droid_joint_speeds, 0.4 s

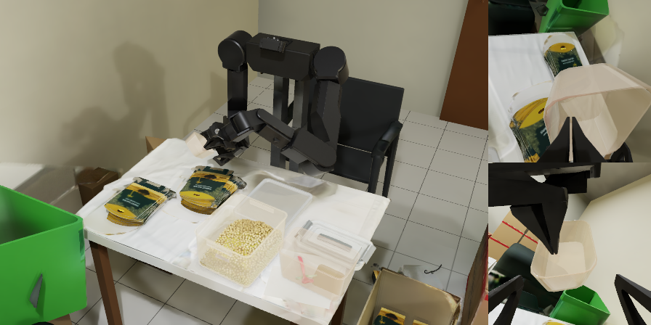R joints 2 2 30 -104 55 -35 16, 402 -97 270, 89 -11 43, -36 -75 55, 99. L joints 51 -12 -52 107 73 51 -59, 457 -76 297, 35 -71 -61, -40 -71 59, 2. Camera 1718 748 1263, -73 -39 -56, -47 88 0

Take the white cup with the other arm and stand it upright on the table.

[-0.11, 0.03, 0.01, 0.03, -0.04, 0.02, 0.06, 0.01, 0.00, 0.00, 0.00, 0.00, 0.00, 0.00, 0.00, 1.00]
